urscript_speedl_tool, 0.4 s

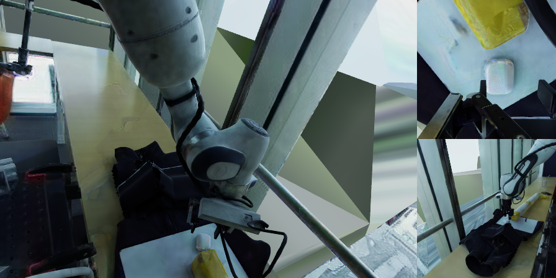R 148 528 427, -3 100 -2, -100 -3 4, 64. Camera 608, 15 48 86, 96 -29 0

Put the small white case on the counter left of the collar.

speedl(in_tool([0.001, -0.001, 0.036, 0.01, 0.00, 0.00]), a=5)
rq_move(70)
